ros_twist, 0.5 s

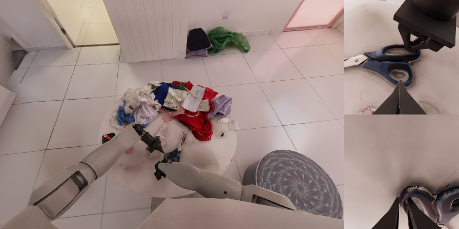R 283 63 14, 14 -22 -97, 84 55 0, 11. L 358 132 44, -50 -68 -53, -81 59 0, 0. Base. Head 0 62. Camera 162 60 894, 47 2 -88, 0 -100 -2

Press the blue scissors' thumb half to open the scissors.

right_twist: {linear: {x: -0.003, y: -0.002, z: -0.002}, angular: {x: 0.01, y: -0.01, z: 0.03}}
right_gripper: {position: 0.000}
left_twist: {linear: {x: -0.009, y: -0.033, z: -0.040}, angular: {x: -0.03, y: 0.01, z: -0.02}}
left_gripper: {position: 0.000}
cmd_vel: {linear: {x: 0.000, y: 0.000}, angular: {z: 0.000}}
head: {pan: 0.00, tilt: 0.00}
